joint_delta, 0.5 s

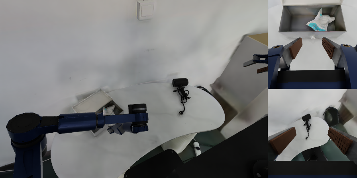R joints 96 -44 -149 -59 -142 -85, 244 -503 405, 57 0 -82, -51 -78 -35, 75. L joints 5 72 -101 132 -93 57, 415 189 81, 60 22 -77, 35 -94 1, 53. Camera 18 237 799, 62 -29 -73, -42 -91 0

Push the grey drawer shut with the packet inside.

R426482477458580457500 L538500529538523516499
